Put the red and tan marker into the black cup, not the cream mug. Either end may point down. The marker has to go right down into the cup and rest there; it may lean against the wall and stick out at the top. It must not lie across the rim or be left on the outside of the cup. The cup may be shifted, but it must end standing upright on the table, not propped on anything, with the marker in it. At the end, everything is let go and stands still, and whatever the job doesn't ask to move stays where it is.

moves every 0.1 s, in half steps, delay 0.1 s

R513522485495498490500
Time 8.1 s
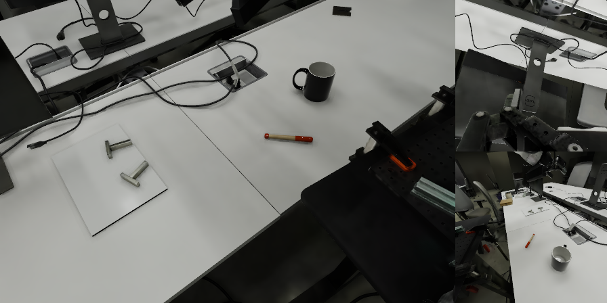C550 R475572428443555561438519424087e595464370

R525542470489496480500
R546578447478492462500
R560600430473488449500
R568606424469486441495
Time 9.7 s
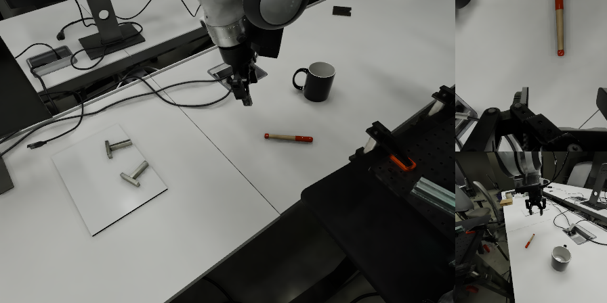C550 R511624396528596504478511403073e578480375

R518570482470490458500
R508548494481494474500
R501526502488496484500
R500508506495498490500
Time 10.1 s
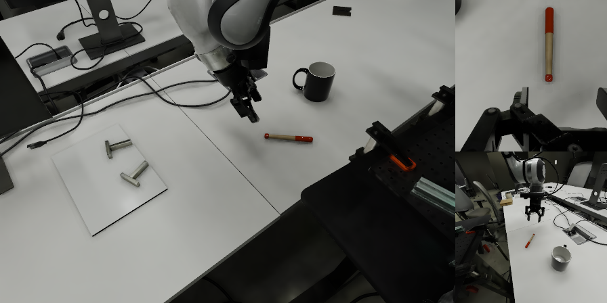C550 R514634392546589494484501401073e570493378

R500498506496500493500
R501496504498500493500
R501496502497500495500
hold
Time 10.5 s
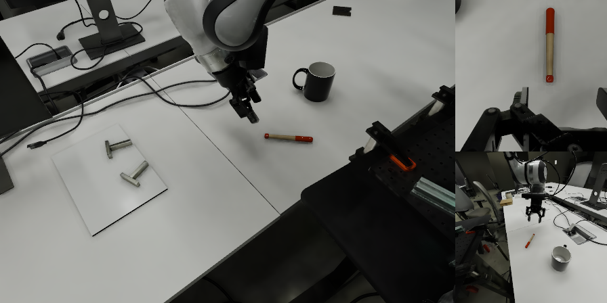C550 R514635393548587492484500401073e569496379

hold
hold
hold
hold
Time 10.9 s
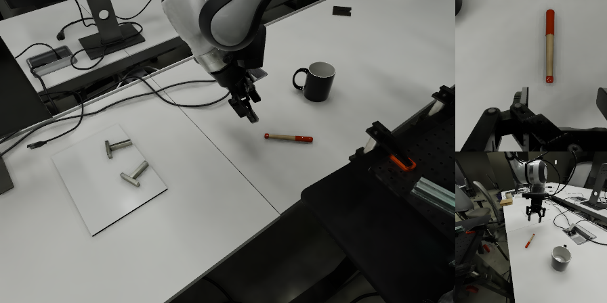C550 R514635393549587492484500401073e568496378

hold
hold
hold
R518520497500500500489
R537542496500502500489
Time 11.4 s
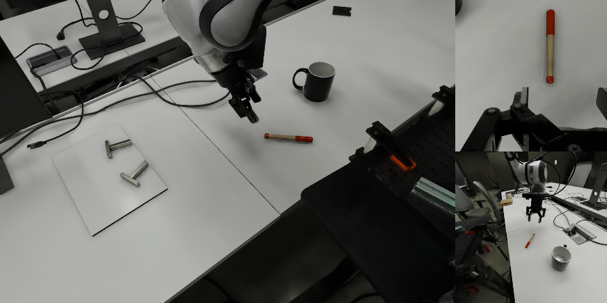C550 R515635393549587492484500401071e568497379

R557578491500502500481
R570606489501502502490
R560612488503502505485
R548606487503502505493
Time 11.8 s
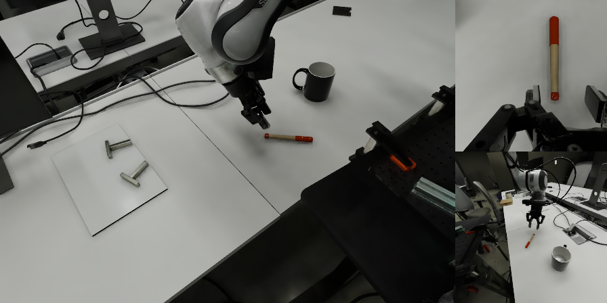C550 R523645392552585490483499401051e569501380

R526576489504502507493
R508550494504502507500
R493526502506502508500
R488512505506502508500
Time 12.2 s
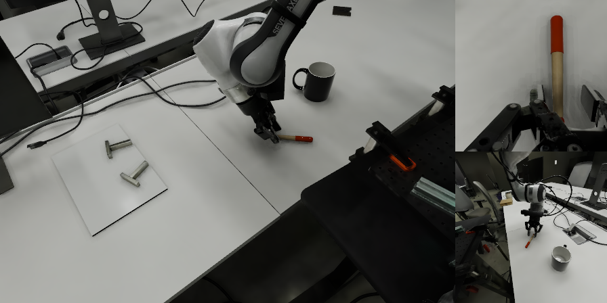C550 R529656390552584489483498401044e570507382

R488508507506502508500
R490508505506502508500
R491508504506502508500
R491508502506502508500
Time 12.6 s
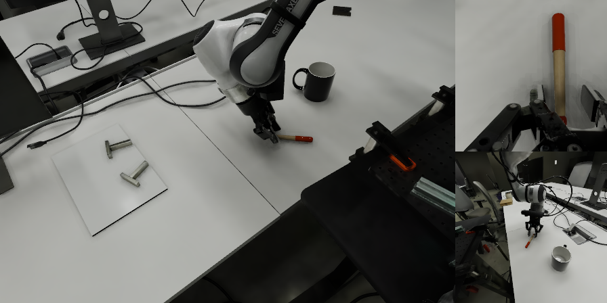C550 R528656391552585490483499402044e570508382

R494508498503502505500
R500504494
R500500494
R500498494
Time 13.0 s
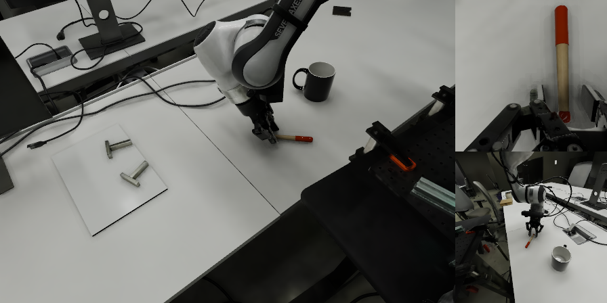C550 R528658391550586491482500402044e570509382

R501496496
R501496496
hold
hold
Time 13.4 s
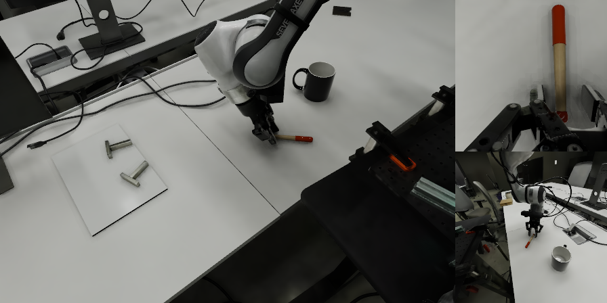C550 R528658391549586490481499402044e571509383

hold
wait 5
R501498502502498501460
R501498502502498501460
R501498502502498501460
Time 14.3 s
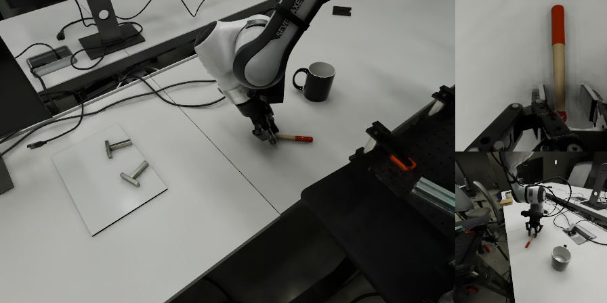C550 R528658391549586490482499402036e571509383

R501498502500500500470
R499498502500500500480
R500500500500500500489
R500500500500500500489
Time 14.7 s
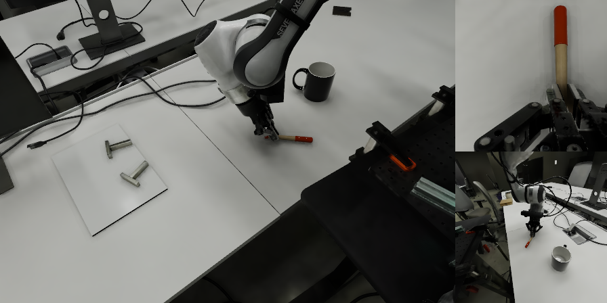C550 R528657391549586491482500402011e571508382

R501500498500500500489
R502500501
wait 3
R501474502502502501490
R503446505503504503490
R510410515515520513490
R518382524525536522490
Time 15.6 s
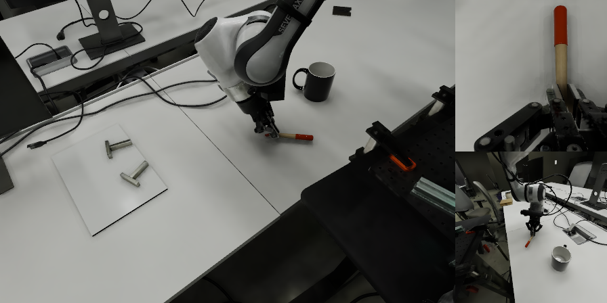C550 R527654392548587492481502402011e573504382

R535368539533548530490
R548364549537552531490
R563370557539554532490
R565376562539554532490
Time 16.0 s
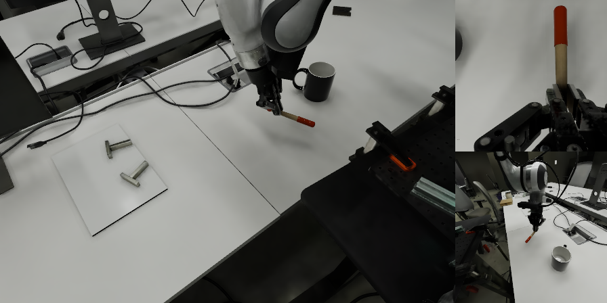C550 R531636401531595498453514413011e586485381

R567386571539554532490
R569392578541554531490
R570402589541554531490
R572410596541554531490
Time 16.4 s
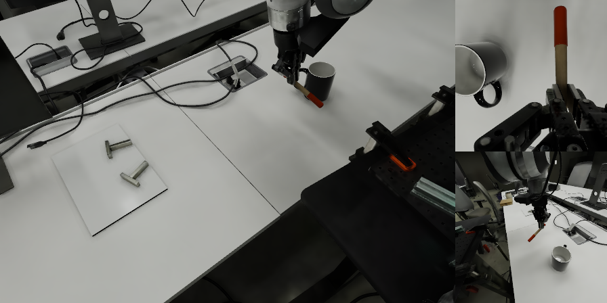C550 R540622412517598509430518431011e597470375

R571420601541554531490
R570430605541554531490
R567442607541554531490
R565452608541554532490
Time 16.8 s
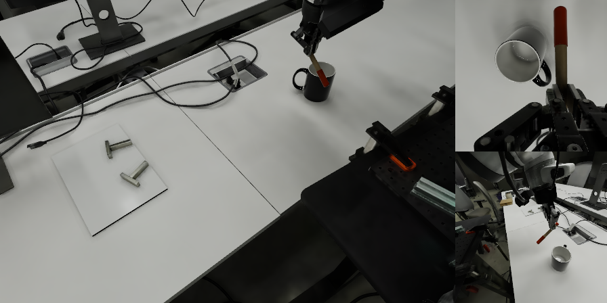C550 R553610429505595529409516462011e604460368

R559466606541554532490
R553476613543556533490
R539488605533546528490
R528498598527534522490
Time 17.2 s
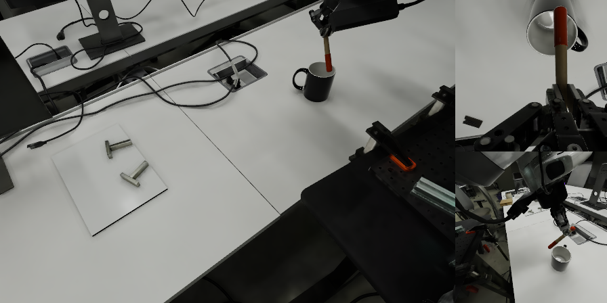C550 R564606440501589546401505491011e608459367

R511504576519520514490
R496508559512512508490
R487510546510506503490
R482506541508502500490
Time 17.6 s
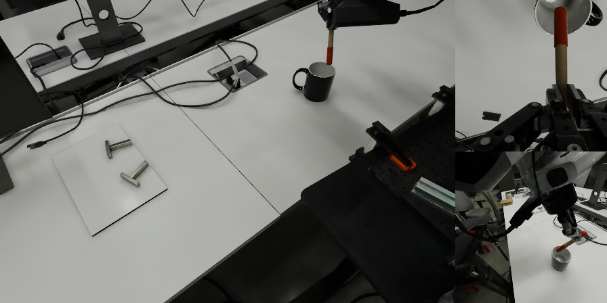C550 R568606445500586550400500500011e610460367

R485506539508500500490
R487504540506500500490
R491506533
R494506521
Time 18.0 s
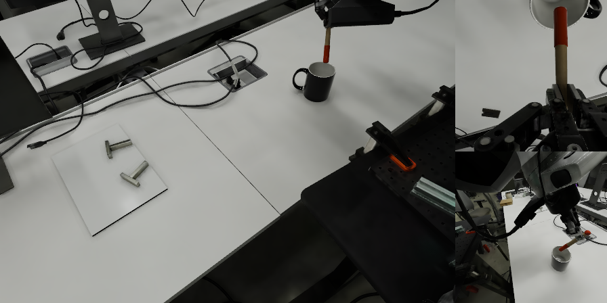C550 R566606448500585552400500500011e610461369

R499506510
R501502502
hold
R501496498
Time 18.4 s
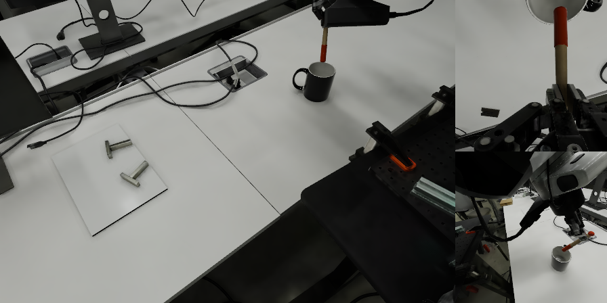C550 R565607450500585553400499501011e611463370

R501496498
R501496496
R501496496
R501496496
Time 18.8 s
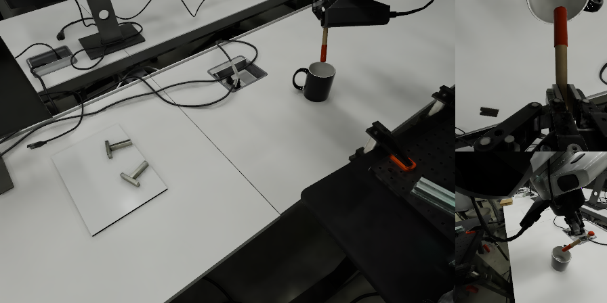C550 R565607450500585553400499500011e611463371

R501496496
R503496497
R503496497
R501516490509500498490
R501536482515500498490
R499574468521502500490
R495606459522504504490
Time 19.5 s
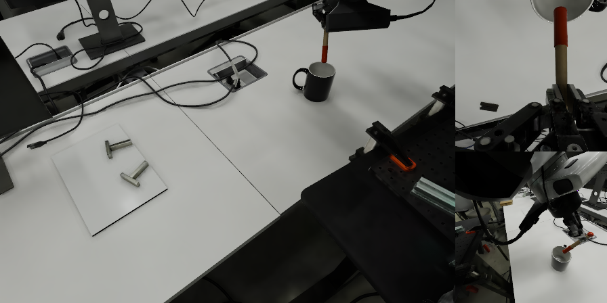C550 R566609449501581559400502498011e611465372

R494620463515504504490
R492620469509504507490
R493596481504504507490
R490572491502504507490
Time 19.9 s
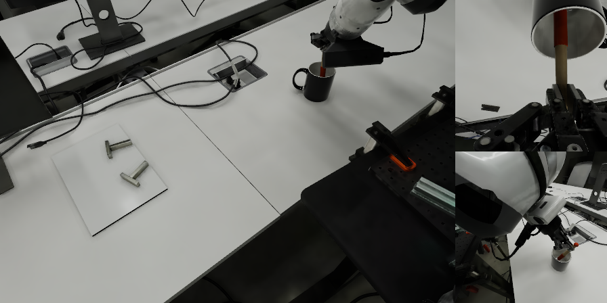C550 R566623444502577564400503499011e612472378

R491542502502504507490
R492524506501502504490e516530517
R492514506e516520511
R495512505
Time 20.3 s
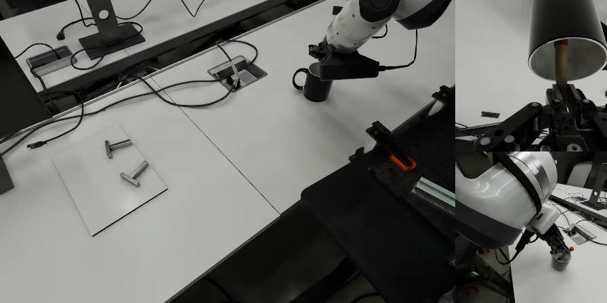C550 R566629443501576564400502500011e613477381

R497514503
R497514503
R496514501
R496512501
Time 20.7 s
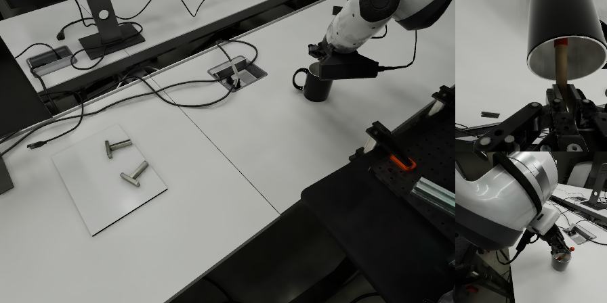C550 R566629443501576564400501500011e614478381

R498506501
hold
hold
hold
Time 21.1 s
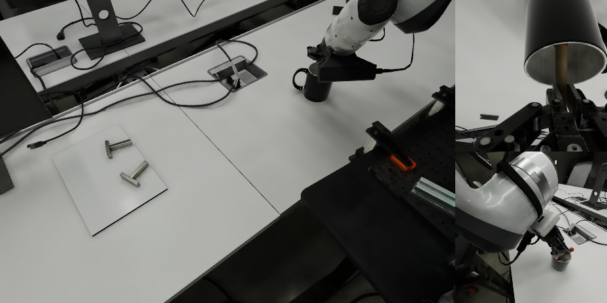C550 R565631443501577564400500500011e614479382

hold
hold
R501498498500500500526
R501498498500500500526
R501498498500500500526
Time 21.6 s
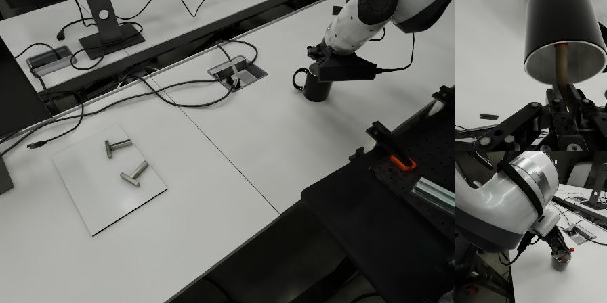C550 R565631444501577564400501500016e614479382

R501498498500500500516
R501498498500500500507
hold
hold
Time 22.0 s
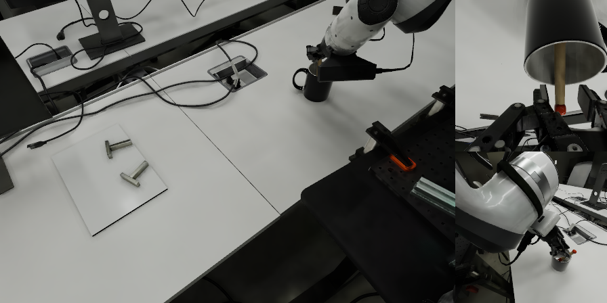C550 R565631444501577564400501500037e614479382

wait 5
R501478490500500500515
R501456484500500500515
R502420470500500500530
R505390460500502500520
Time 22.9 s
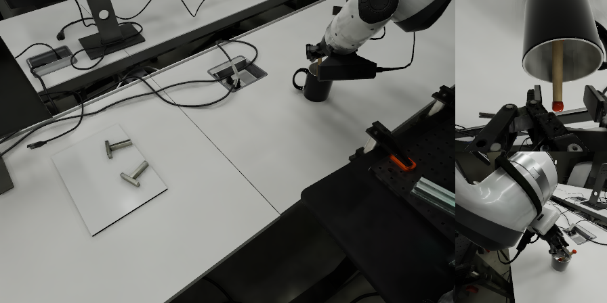C550 R564628443500576565400500499051e614477381

R509386455498504499535
R511392455498504499528e498400418
R512424466498504499519e501430440
R513456475498504499509
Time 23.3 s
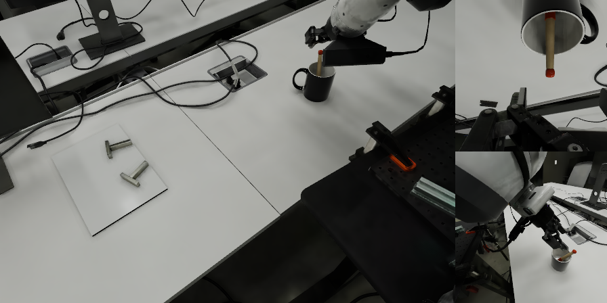C550 R564614439499575566400500499082e614466373

R513482483
R510496488496504501500
R505498491496504501500
R502498494496504501500
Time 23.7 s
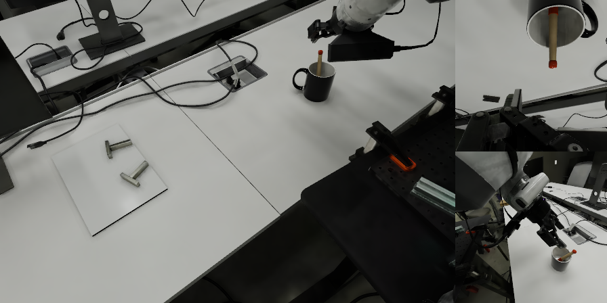C550 R565611437500575566400501499087e614462369

R501496496
R501496498
R500496500
hold
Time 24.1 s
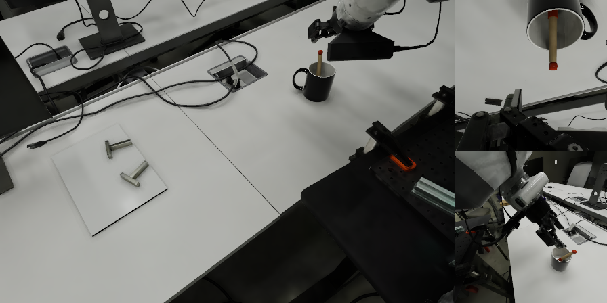C550 R565611436500576565400500501087e614461369

hold
hold
hold
hold
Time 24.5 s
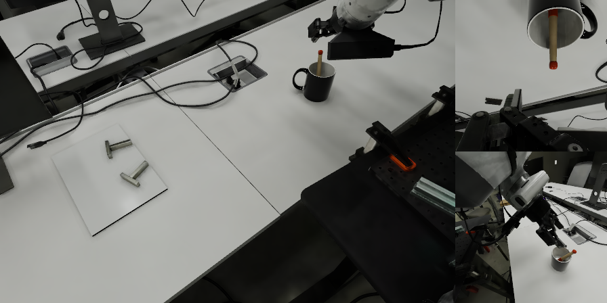C550 R565610436500576565400500501087e614461369

hold
hold
hold
hold
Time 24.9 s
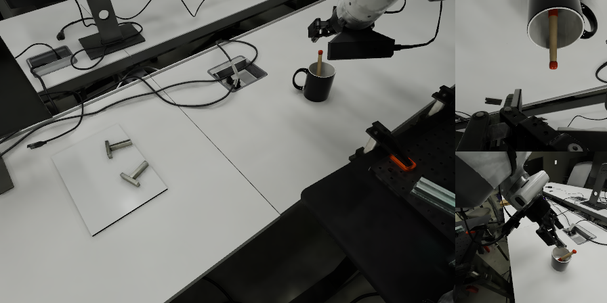C550 R565610436500576565400500500087e614461369

hold
hold
hold
hold
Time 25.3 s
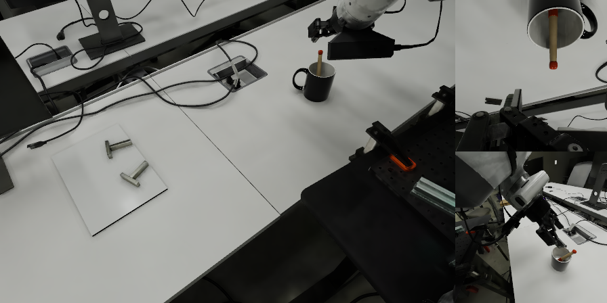C550 R565610436500576565400500500087e614461369

hold
hold
hold
hold
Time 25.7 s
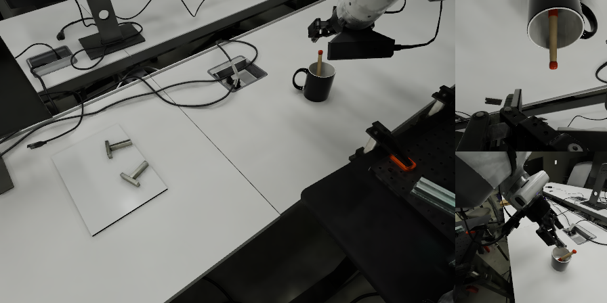C550 R565610436500576565400500500087e614461369

done
